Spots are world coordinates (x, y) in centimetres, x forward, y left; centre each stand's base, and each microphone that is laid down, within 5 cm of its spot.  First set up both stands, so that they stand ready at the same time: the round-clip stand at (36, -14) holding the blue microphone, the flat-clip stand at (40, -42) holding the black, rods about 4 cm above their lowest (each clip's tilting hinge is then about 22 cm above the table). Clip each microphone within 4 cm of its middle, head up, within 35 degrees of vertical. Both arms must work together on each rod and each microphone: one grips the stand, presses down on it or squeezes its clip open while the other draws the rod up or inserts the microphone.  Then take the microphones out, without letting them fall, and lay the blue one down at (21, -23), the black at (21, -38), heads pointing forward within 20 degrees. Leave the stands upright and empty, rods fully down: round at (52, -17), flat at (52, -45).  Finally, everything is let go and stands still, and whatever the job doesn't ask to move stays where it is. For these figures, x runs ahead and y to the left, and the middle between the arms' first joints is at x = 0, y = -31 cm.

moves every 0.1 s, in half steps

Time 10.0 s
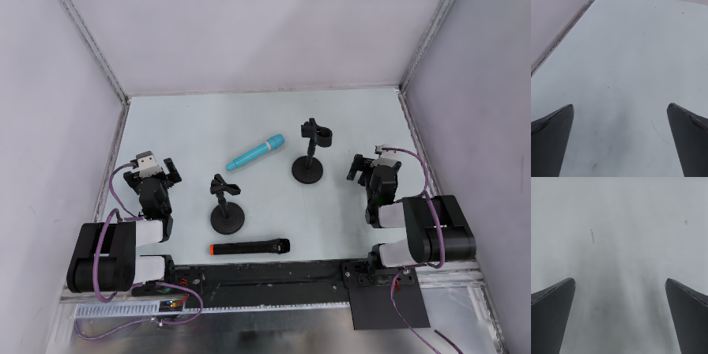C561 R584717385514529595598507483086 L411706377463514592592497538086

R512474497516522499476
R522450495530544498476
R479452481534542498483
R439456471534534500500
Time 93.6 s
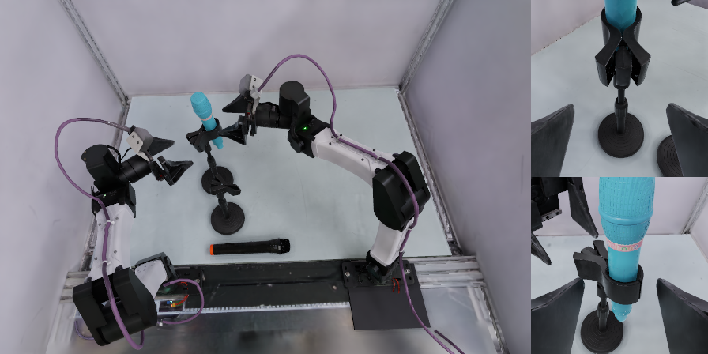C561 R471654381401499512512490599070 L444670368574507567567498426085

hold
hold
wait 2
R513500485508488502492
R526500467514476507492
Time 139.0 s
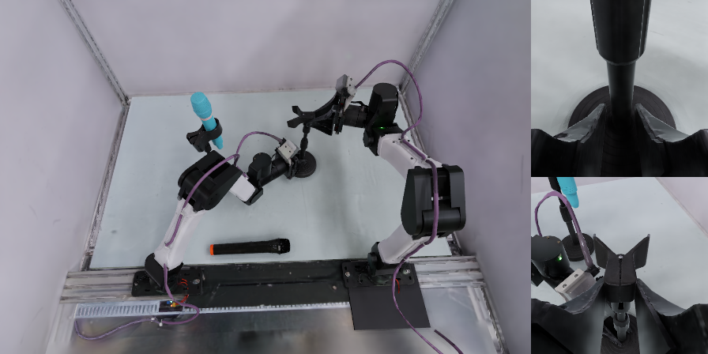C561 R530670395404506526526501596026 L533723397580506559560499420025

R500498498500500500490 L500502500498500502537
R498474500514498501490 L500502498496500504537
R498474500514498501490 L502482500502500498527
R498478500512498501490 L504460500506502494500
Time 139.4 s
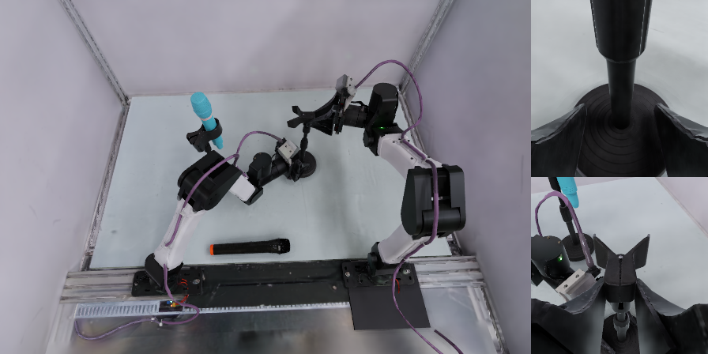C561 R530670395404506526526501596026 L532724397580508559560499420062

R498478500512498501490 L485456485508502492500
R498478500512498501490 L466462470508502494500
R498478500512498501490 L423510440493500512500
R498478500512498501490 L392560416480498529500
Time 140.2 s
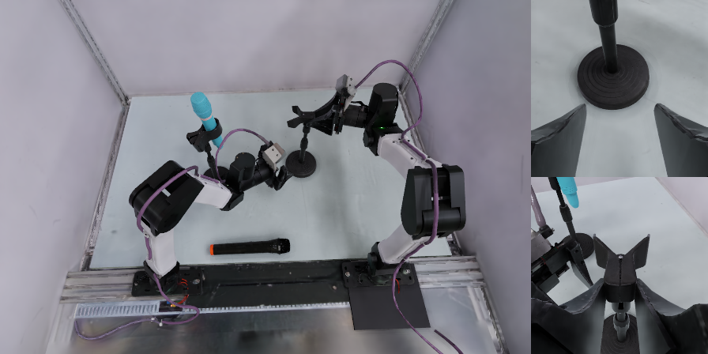C561 R530670395404506526526501596026 L517713382578524558559502419062

R500480500510500501490 L446572385462512574500
R500480500510500501490 L445608371456516582500
R500480500510500501490 L437596371456518582500
R500480500510500501490 L432562378462520576500
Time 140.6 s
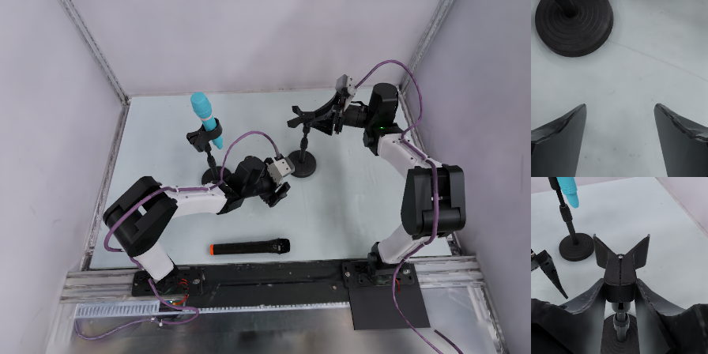C561 R530670395404506526526501596026 L512716363570557544550506414062

R500480500510500501490 L430534382466520572500
R500480500510500501490 L426526378466522572500
R500482500510500501490 L419524374464524574500
R500482500510500501490 L411520371462524576500
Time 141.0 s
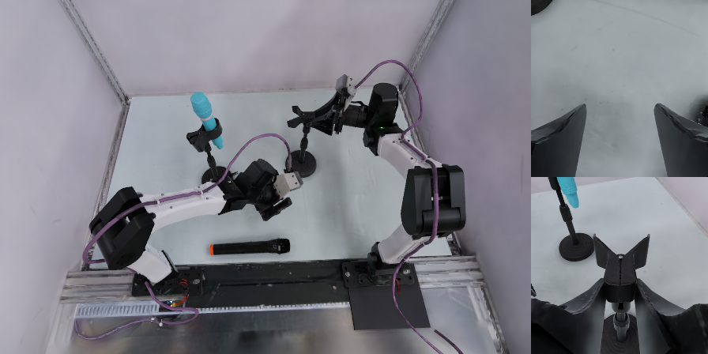C561 R530670395404506526526501596026 L507714347556578529537507408062

R500496500502500500490 L409514373464526578500
R500510500496500500490 L412506377466526576500
R500510498 L424508388470526575500
R500510498 L433514398474526575500
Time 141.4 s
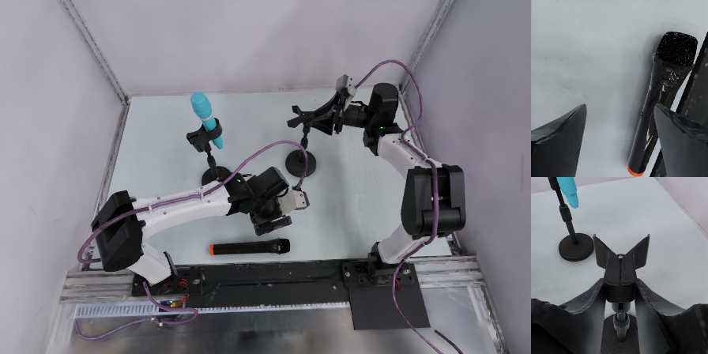C561 R530670395404506526526501596026 L502709331536592513522505403062

R500510500 L449538411478526573500
R500510498 L460554420480526571500
R500510498 L463558438485520559500
R500510498 L464552456489514548500
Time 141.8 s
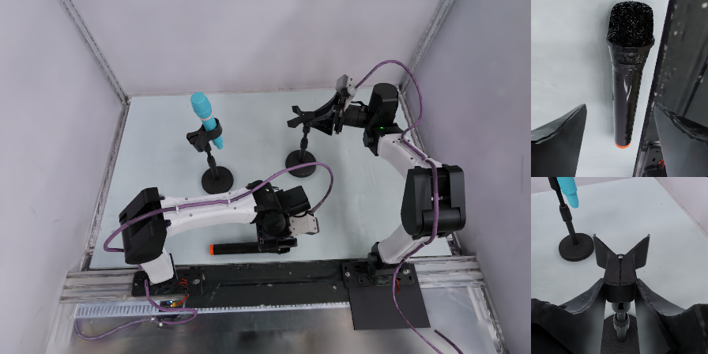C561 R530670395404506526526501596026 L502712321516599503509502400062

R500508500 L463538476494508534500
R500508500 L469526488495504526500
R500508500 L472522497497502522500
R500508500 L476522497497500520500
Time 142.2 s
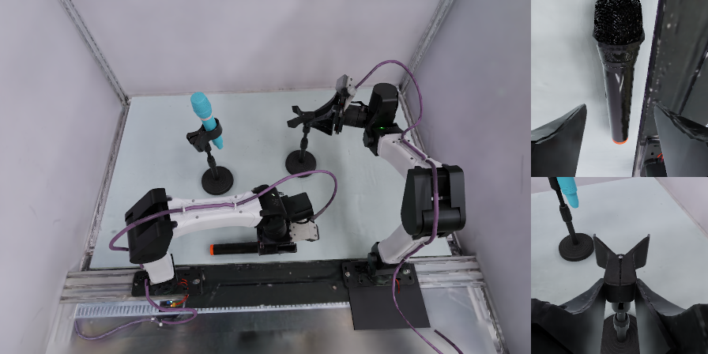C561 R530670395404506526526501596026 L501714318510600502506501400062

R500508500 L476524497497502520500
R500508500 L474524497495500520500
R500508500 L478520497495500516500
R500508500 L484512497497502510500
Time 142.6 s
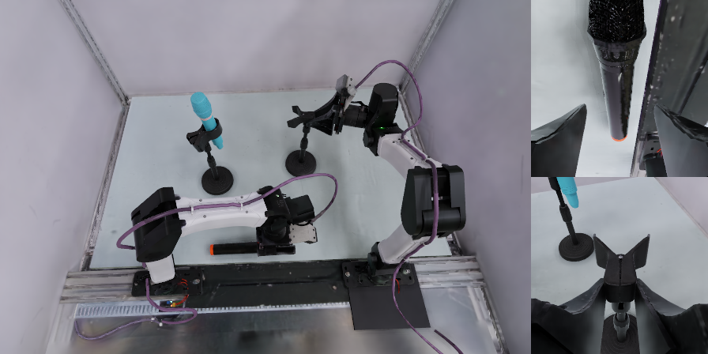C561 R530670395404506526526501596026 L498716318503600500506500400062

R500508500 L490502497
R500506500 L496500500
R500506500
R500506498
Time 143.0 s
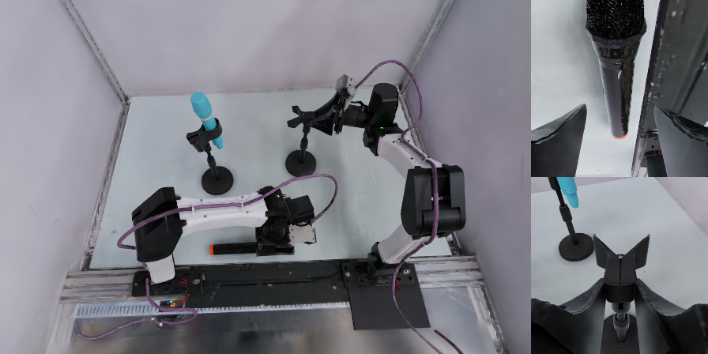C561 R530670395404506526526501596026 L498716318502600500505500400062

R500506500
R500506500 L510514507502502492486
R500506500 L521530515505504486486
R500506498 L509554513505502490489
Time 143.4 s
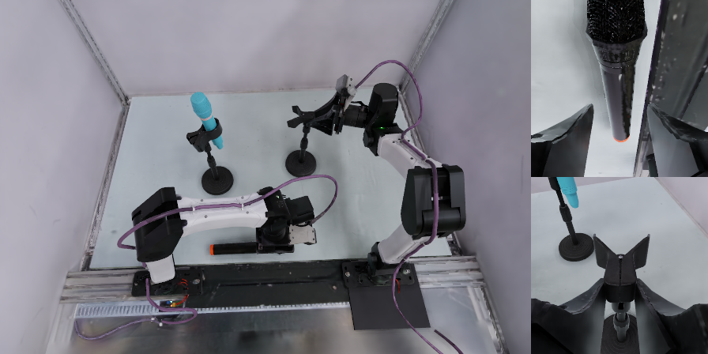C561 R530670395404506526526501596026 L498718318503600501504501400049

R500506500 L495570510502500496500
R500506500 L490570505
R500506500 L492564506500498500500
R500506498 L496554508500498500500
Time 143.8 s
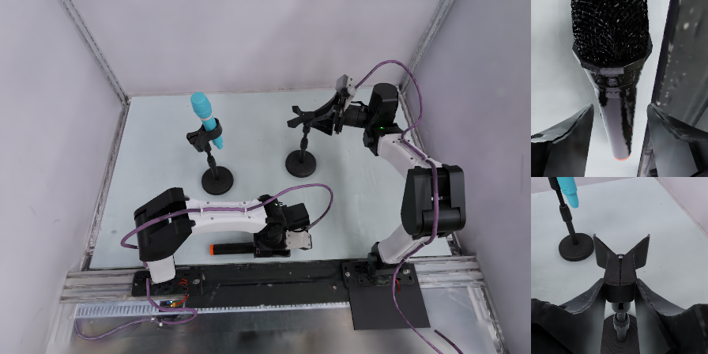C561 R530670395404506526526501596026 L496727318502600500503500400048

R500506498 L498544508500498500500
R500506500 L496534506
R500506500 L494528506498498502500
R500506500 L494520506
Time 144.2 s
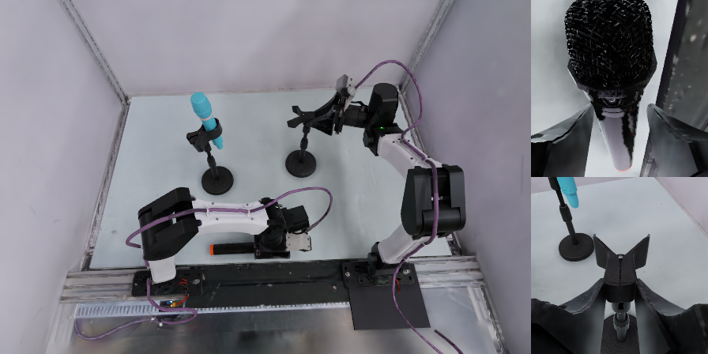C561 R530670395404506526526501596026 L496730318502600500502500400048

R500506500 L494518506
R500504500 L494514506500496500460
R500504500 L496514504500496500460
R500504498 L496512504500496500464
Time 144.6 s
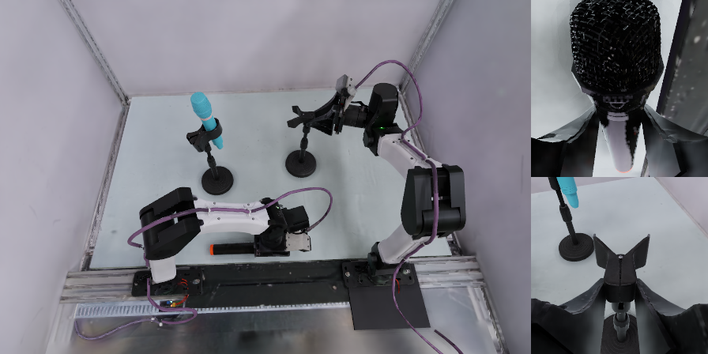C561 R530670395404506526526501596026 L496731318501600501502500400036

R500504500 L496512504498496500464
R500504500 L484510499498496504464
R500504498 L474508495495496510490
R500504498 L474494497497496510490
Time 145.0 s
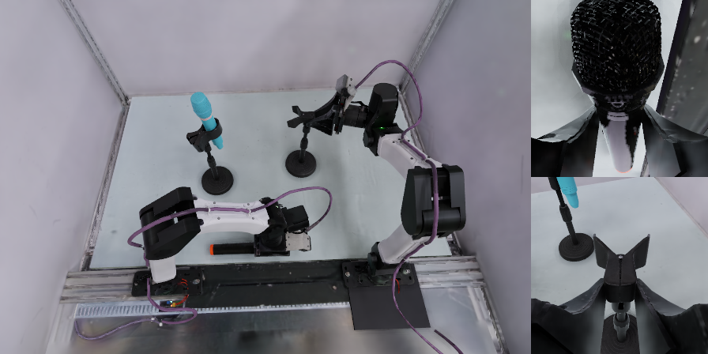C561 R530670395404506526526501596026 L496731318501600500502500400036

R500504500 L474478497497496510490
R500504500 L503452512504496494490
R500504498 L531426528511494479490
R500504498 L539396554520488457490
R500504500 L548368577529484437490
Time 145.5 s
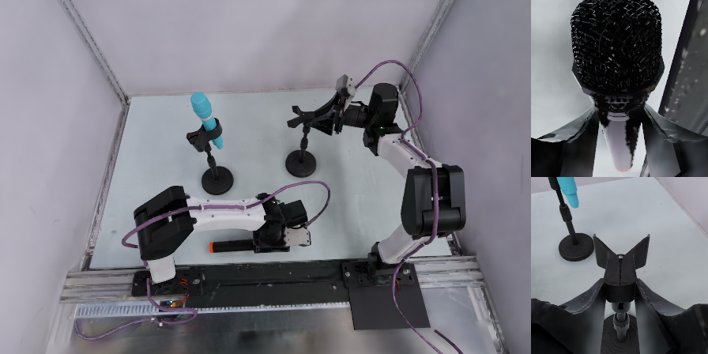C561 R530670395404506526526501596026 L497725321507600503506502400036

R500504500 L537354596538476426490
R500504498 L527360604540474426490
L515374601542472430490
R500504500 L517380603542470432490
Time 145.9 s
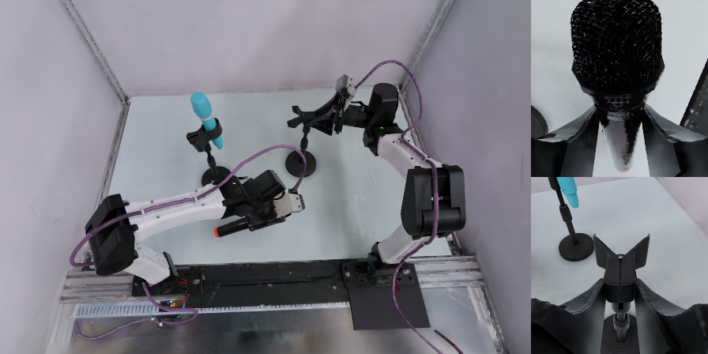C561 R530670395404506526526501596026 L498707336538590523524514404036

L522372609544468430490
L526360616546466426490
L530348620546464424490
L528342622546462422490
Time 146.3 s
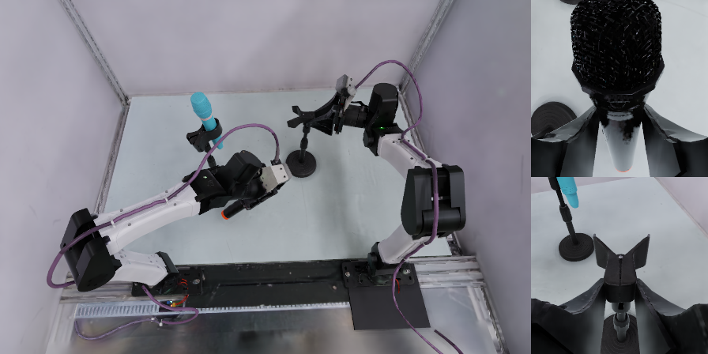C561 R530670395404506526526501596026 L497693351554571545544521413036

L528338622544460422490
L528334622544462420490
L528334622542464420490
L530332620542466420490
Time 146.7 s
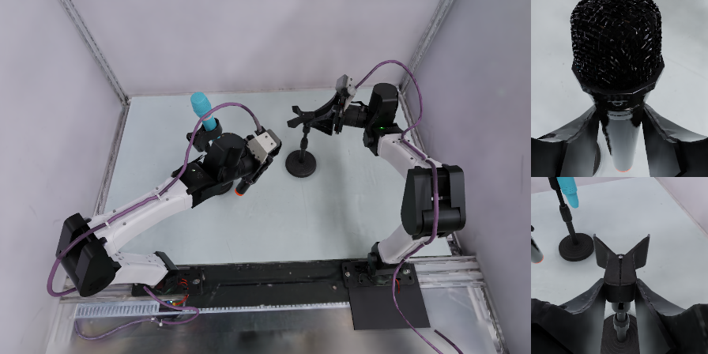C561 R530670395404506526526501596026 L499679368560546565565518427036

L532340622538468422490
L536344622536470422490
L539346626536474422490
L541336628538476418490
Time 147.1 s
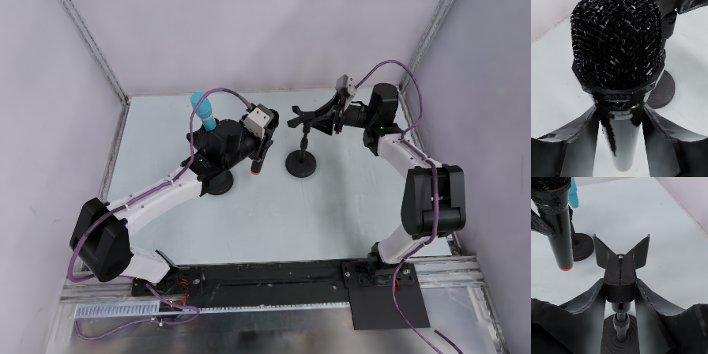C561 R530670395404506526526501596026 L501674383558530576578508437036

L541358626536478426490
L540386620529482435490
L533408592525486451490
L526416567522492461490
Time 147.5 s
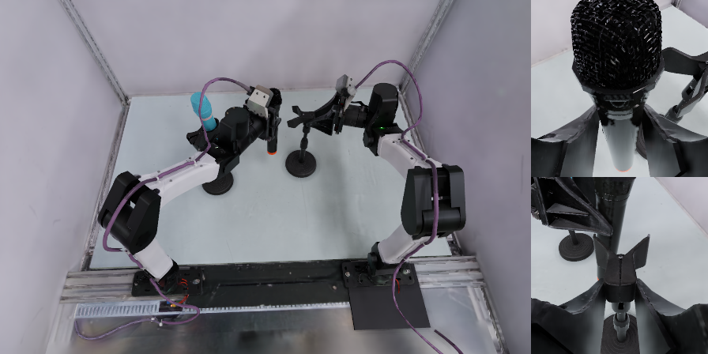C561 R530670395404506526526501596026 L506673401554516583584494446036

L516404537524494467490
L513392523526496469490
L509388515525498473490
L507392514523498475490
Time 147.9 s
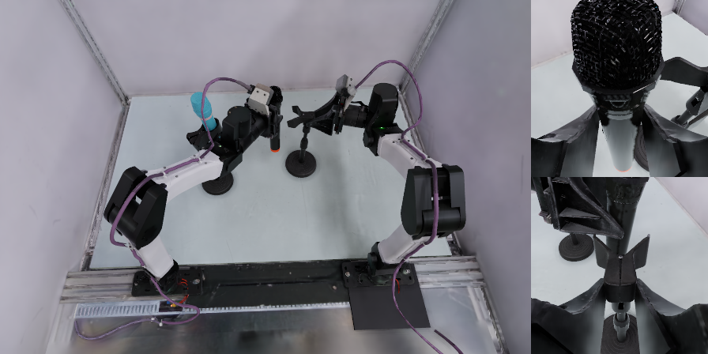C561 R530670395404506526526501596026 L508673404553513584585491448036

L507398512521498477490
L507400510521498477490
L506412508519498479490
L502436504515498485490
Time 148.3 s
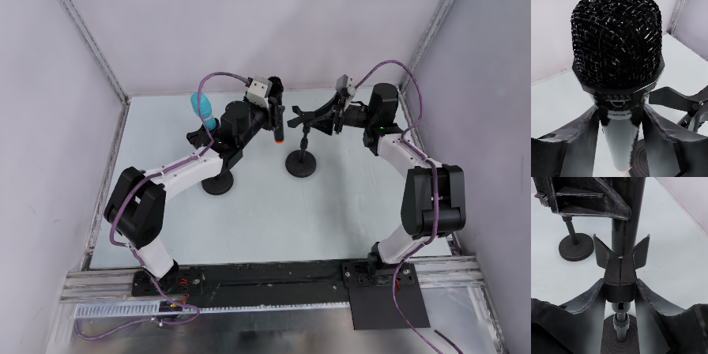C561 R530670395404506526526501596026 L509665406553504585584489448036

L500462500511500491490
L498478498506500496490
L498486496
L498492496
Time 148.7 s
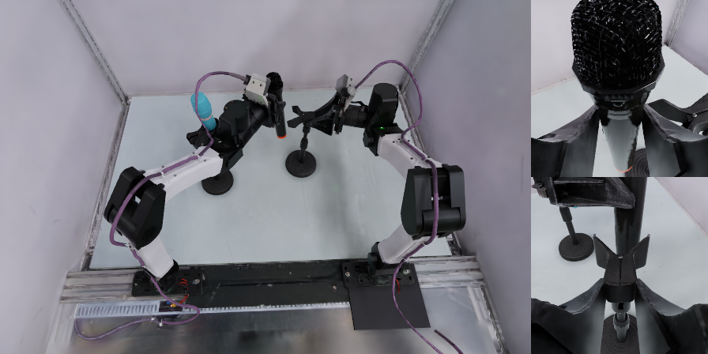C561 R530670395404506526526501596026 L509662406553500585584488448036

L498494496
L498494496
L498494498
L498496498
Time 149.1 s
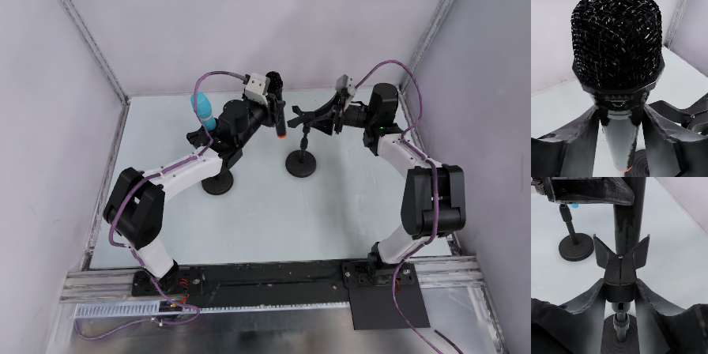C561 R530670395404506526526501596026 L509661406553499585584488447036

hold
L500504500
L500506500
L500506500
L500506500
L500506500
L500506500
L500506500
L504506496496496504490
L506508492494494506490
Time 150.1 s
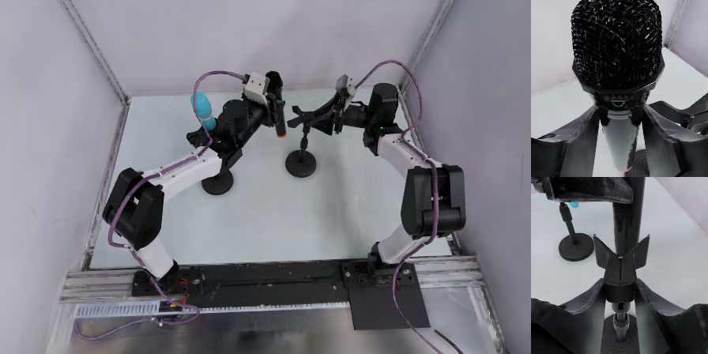C561 R530670395404506526526501596026 L509660406553499585584488448036

L525500485494494504490
L545490478
L566486471500502500490
L576494470500506500490
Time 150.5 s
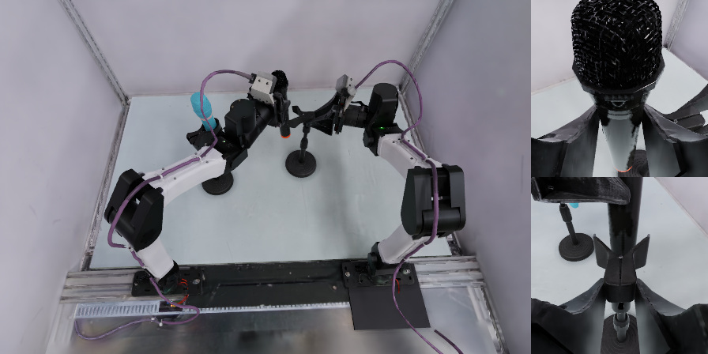C561 R530670395404506526526501596026 L513657403551500586585488449036

L561510481
L549528491496502504490
L532540500494500506490
L524544503494500508490
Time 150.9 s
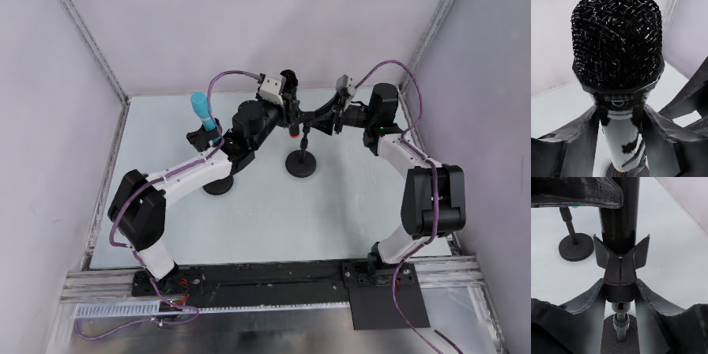C561 R530670395404506526526501596026 L518655401552498585584487448036

L520538503494500508490
L520536503494502506490
L520534503494502506490
L520534501496502506490
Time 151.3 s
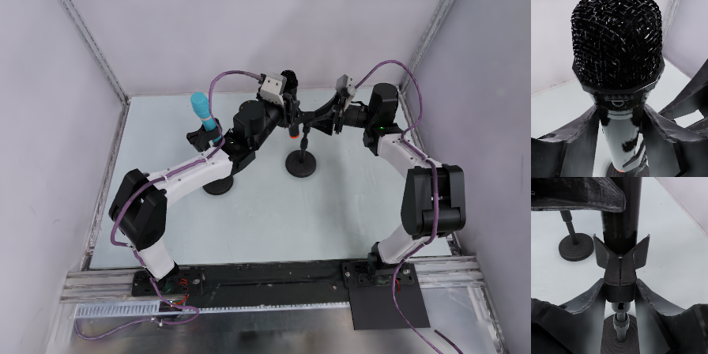C561 R530670395404506526526501596026 L519656401552499585585487448036

L520532501496502506490
L514522499
L506508498
hold
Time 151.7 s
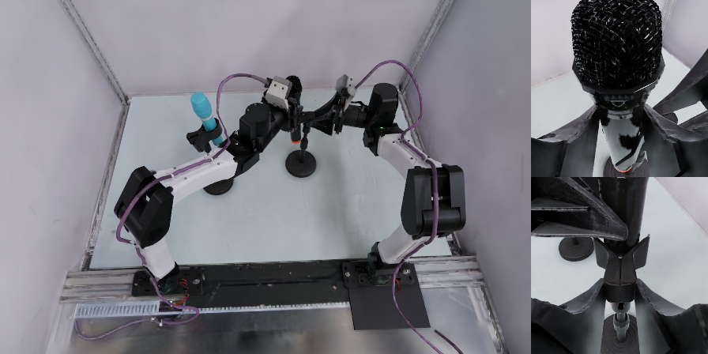C561 R530670395404506526526501596026 L521660401553503585584488448036

L498492500
L498492500
L498492500
L498494500
L498494500
L498494500
L498494500
L498494500
L498494500
L500494498
L504494494
L504494494
L504494496
R498502498498500500514 L502494496
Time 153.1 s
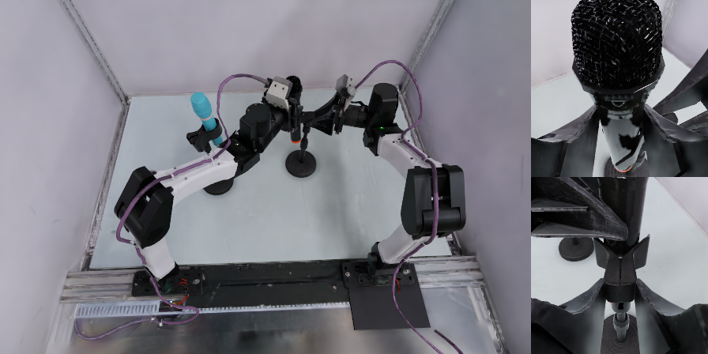C561 R530670395404506526526501596026 L521660401553502585585489448036

R498502500498500500508 L502494496
R500502500498500500518 L502494496
R502498502500502500506 L506494494
R502496502502502500540 L506494494
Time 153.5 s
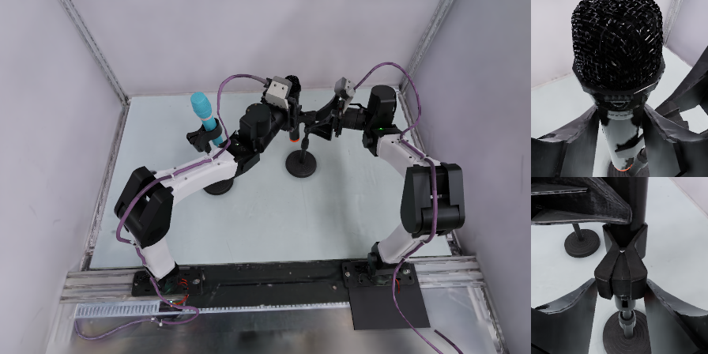C561 R530673395403507525526506596043 L520660402551502586586490450036

R500478506510502501540 L508496492
R499456510522502501532 L508496494
R501454510524502501507 L506496494
R501454510522502501500 L506496494
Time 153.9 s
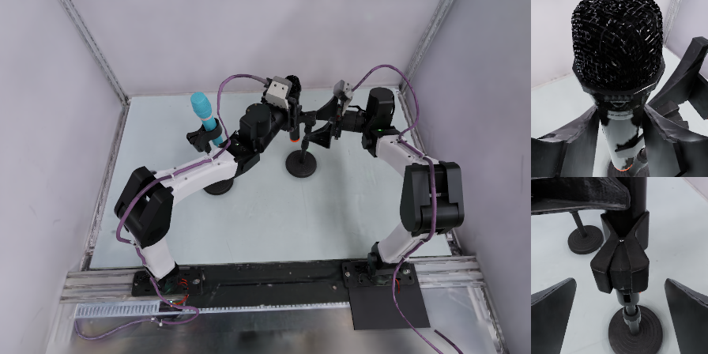C561 R531676394404509525526510596085 L520660402551502586586490449036

R502456508522502501500 L506496494
R500460506518502501500 L504496496
R500468506514502501500
R500480506508502500500
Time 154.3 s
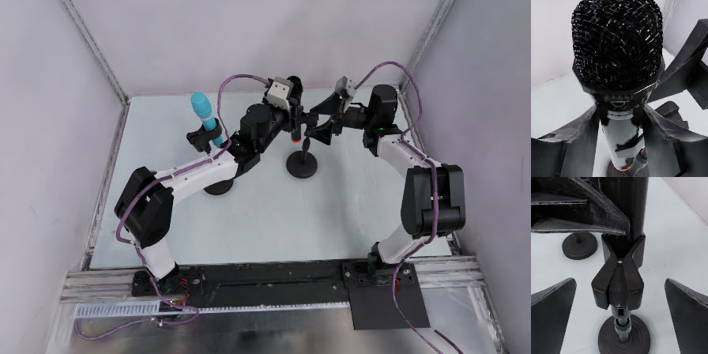C561 R530671395403506526526502597085 L521660401553502585585490448036

R502496504
R502506502
R500508500
R500508500
